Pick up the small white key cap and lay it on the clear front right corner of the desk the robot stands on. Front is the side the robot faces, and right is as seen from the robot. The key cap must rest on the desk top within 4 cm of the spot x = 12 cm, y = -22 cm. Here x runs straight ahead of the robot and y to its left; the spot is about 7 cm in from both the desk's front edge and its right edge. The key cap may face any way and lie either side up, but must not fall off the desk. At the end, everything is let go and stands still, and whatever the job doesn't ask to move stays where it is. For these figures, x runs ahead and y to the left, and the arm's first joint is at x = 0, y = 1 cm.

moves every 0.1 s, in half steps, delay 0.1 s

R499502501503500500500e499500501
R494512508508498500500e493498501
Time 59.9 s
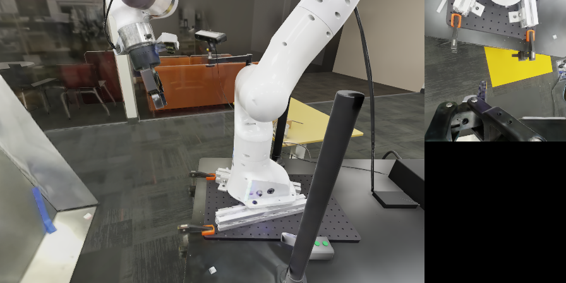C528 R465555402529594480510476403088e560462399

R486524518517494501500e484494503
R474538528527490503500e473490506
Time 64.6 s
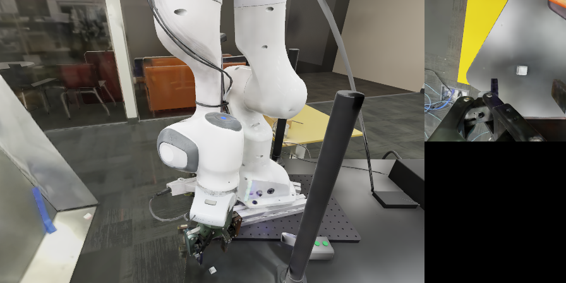C528 R499625336493600493586509550060e507462372

R503552503509500492476
R503556503509500492486
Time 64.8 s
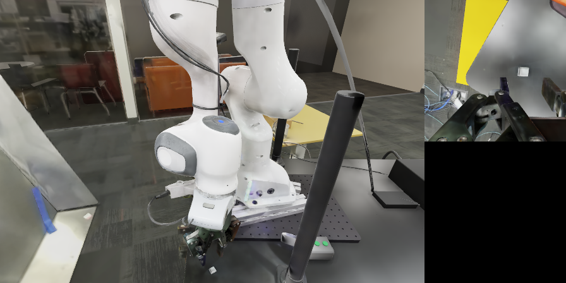C528 R499628336494600494586508550035e504464370

R503554500509500492500
R501548501507500493500
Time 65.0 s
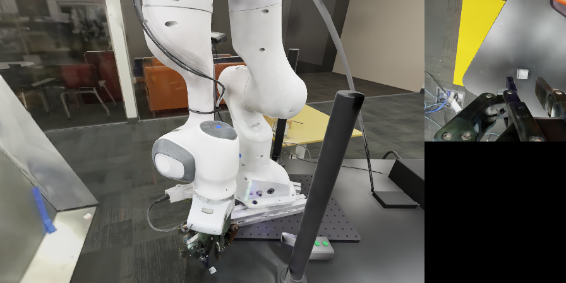C528 R499630336496600496587505550030e502466367

R503544500507500493500
R504540502506500495500
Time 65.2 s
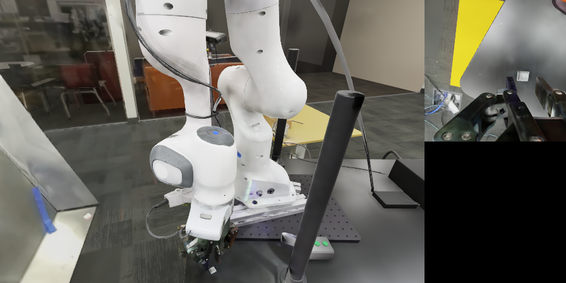C528 R499632336498600497587504550030e499467365

R504538502506500495500
R503536503507500496500
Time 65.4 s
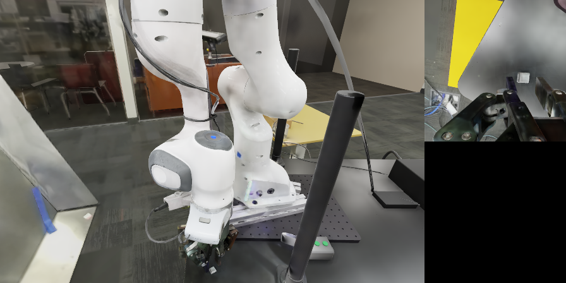C528 R500634335498600497587503550030e498469364

R501536501506500497500
R500530503
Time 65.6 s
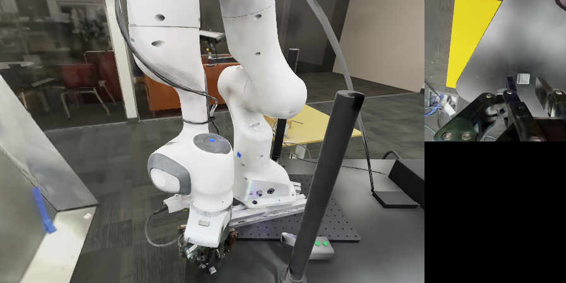C528 R500635335499600498587501550030e496470363

R503526503
R501522504
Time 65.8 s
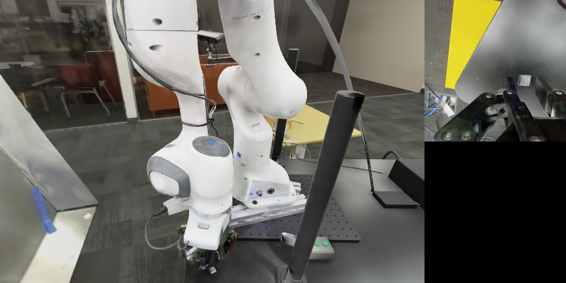C528 R500636335500600499587501550030e495471362

R501518504
R501516504
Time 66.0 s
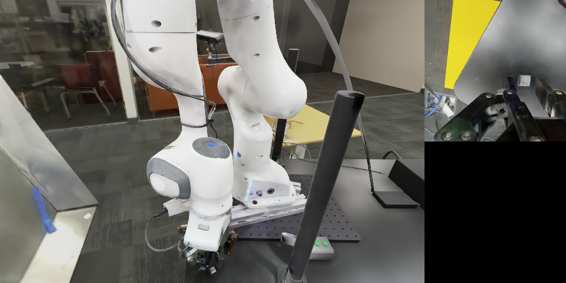C528 R500636335500600499587501550030e495471362

R501516504
R501514504
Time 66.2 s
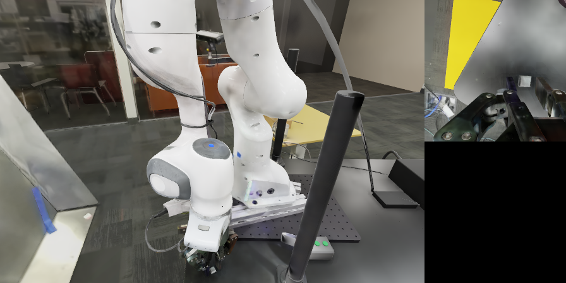C528 R500637335499600499587501550030e494471362

R500510503
R501506501
